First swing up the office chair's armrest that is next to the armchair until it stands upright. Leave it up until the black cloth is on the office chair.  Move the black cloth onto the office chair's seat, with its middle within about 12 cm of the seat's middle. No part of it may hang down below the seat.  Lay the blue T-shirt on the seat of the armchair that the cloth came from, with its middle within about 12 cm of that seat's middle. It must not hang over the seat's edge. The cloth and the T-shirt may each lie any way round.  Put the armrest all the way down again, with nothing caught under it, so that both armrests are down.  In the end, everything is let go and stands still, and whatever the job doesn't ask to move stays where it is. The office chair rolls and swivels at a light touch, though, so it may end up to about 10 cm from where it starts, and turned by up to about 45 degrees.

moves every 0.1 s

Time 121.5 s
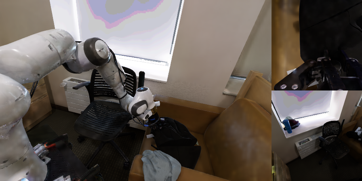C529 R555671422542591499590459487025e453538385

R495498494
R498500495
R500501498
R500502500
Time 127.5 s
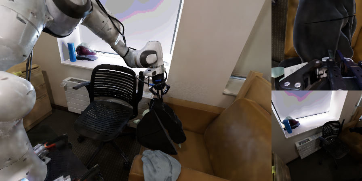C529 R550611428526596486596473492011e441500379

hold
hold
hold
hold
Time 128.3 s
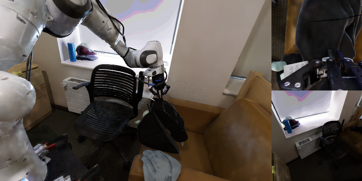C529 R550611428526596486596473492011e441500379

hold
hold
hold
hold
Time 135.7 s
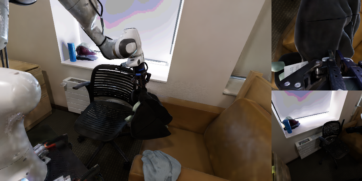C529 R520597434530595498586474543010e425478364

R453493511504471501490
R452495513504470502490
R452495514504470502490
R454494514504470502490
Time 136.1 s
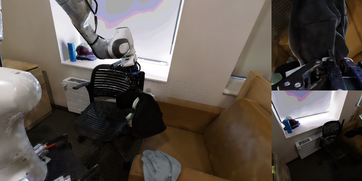C529 R509597438528596506572475565010e424474359

R456493514504470501490
R457492514504470501490
R457492514504470501490
R458492514504470501490
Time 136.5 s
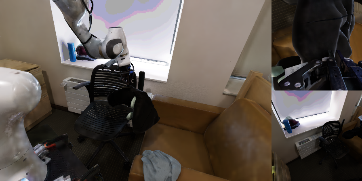C529 R497597443524596513551476583010e424472356

R459492513505470501490
R459491513505470501490
R459491513505471501490
R460492513505471502490
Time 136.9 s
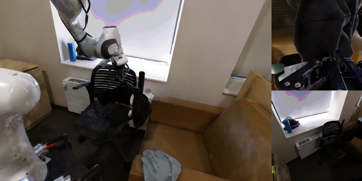C529 R487597447519596519525477594010e424470353

R460492514505471502490
R462493516505471502490
R463494517505472501490
R465495519505472501490
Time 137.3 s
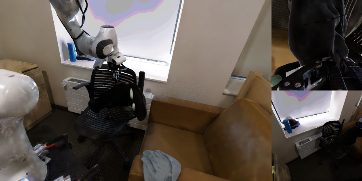C529 R476598452511597523497477597010e425470352

R466495521505472501490
R469496524505472501490
R471498526504473500490
R473501528503473500490
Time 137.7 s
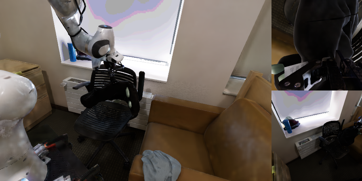C529 R467597458503596527470475592010e426470353

R473505530502473501490
R474508532502473502490
R476509533502473502490
R477510535502473502490
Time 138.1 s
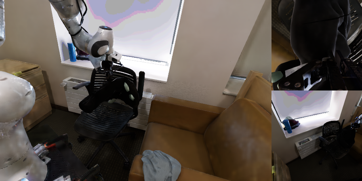C529 R459600465496596527446475580010e427473357

R477510536502472502490
R476510537502472502490
R475510537502473502490
R474510538502473503490
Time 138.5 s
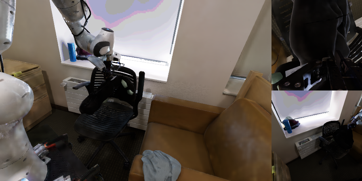C529 R453603474489596524425476562010e430478363

R473510538502473503490
R474510537502473503490
R476510537502472502490
R477513537502472501490
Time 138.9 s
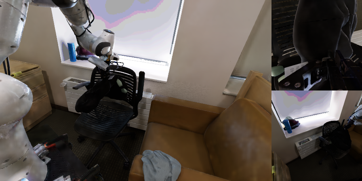C529 R446606482481596520412474539010e432485370

R478516537502473501490
R481527533502478501490
R485537528501484502490
R489535521501489502490
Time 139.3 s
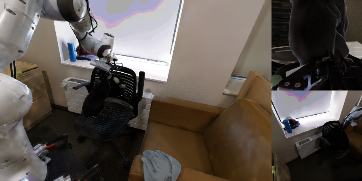C529 R441614489477596515405475520010e434494377

R492538516501494502490
R493539513502496502490
R497539509502498502490
R501539507503499502490
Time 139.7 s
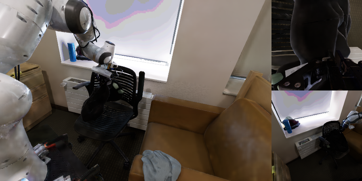C529 R441626490476596512405474517010e436502382

R507535504504499503490
R512530500505499503490
R515525497505500504490
R516521496505500505490
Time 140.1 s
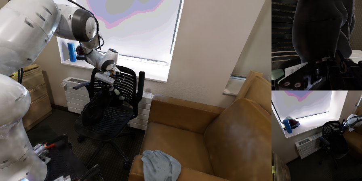C529 R446637487474596512405472516010e440508383

R514518495505500505490
R512517494506500505490
R509517493506501506490
R507520490505501506490
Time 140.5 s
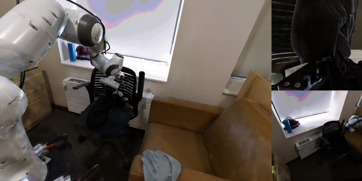C529 R454641484471595514406469514010e446511382

R506524486504501506490
R505526483503500506490
R502529480502500507490
R500531479502500507490
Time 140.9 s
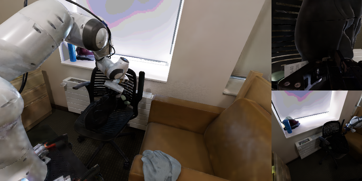C529 R461646480468594515407466514010e451513381

R498531479502500507490
R499527482503500506490
R497525484503500506490
R494526484503500506490
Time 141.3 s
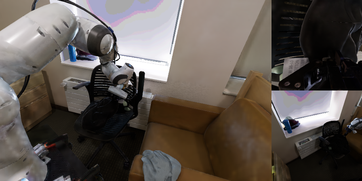C529 R466652475465592516408463513010e457517379

R489522489502501505490
R488522490502501505490
R487521491502501505490
R487520492503501505490
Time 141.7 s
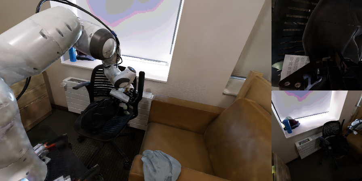C529 R468656471463592515409461513010e459519378

R488517494503501505490
R489515495503501504491
R489514496503501504491
R489515496502501503491
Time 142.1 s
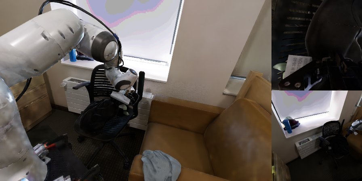C529 R469658470462591516409460512010e461520377

R490515495502501503491
R490516495502501503491
R489514497502501503491
R489513498502502503491
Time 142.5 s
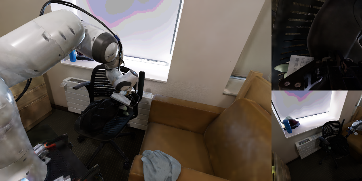C529 R470659468461591516409459512010e462521377

R488512499502502503491
R488511499502502503491
R488511500502502503491
R488511500502502503491
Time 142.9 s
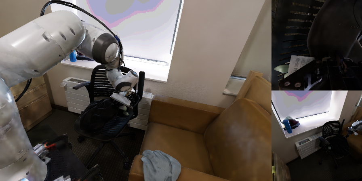C529 R470660468460590516410458512010e462521377

R489510500502502502491
R491509500
R493506499
R494504498
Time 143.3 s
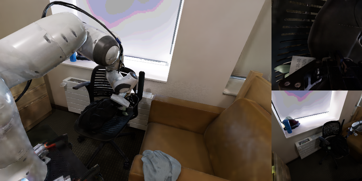C529 R468661469459589518411457512010e463522377

R495503497
R495503497
R496503497
R496503497
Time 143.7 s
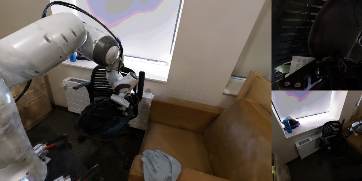C529 R468661469459589519411457513010e463522377

R496503498
R496503498
R496503498
R496502498
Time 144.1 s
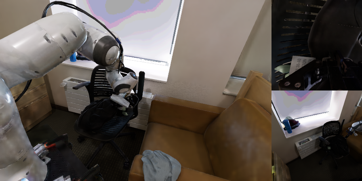C529 R468662469459589519411457513010e463522377

R496502498
R496502498
R496502498
R496502498
R496502498
R496502498
R496502498
R496502498
R496502498
R497502498
R497502498
R498501499499499500540
R499501501499499500540
R500500501500499500540
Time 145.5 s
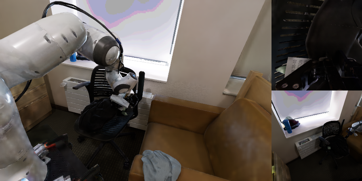C529 R468662469459589518411456513019e463523377

R502499502500499500540
R505496504500500499540
R507493505500500499540
R510479506501500499536
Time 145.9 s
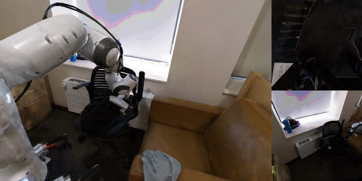C529 R466664467458589518411456513054e463524377

R513467505501500499527
R516447503501500499519
R518430500500500499510
R519416492
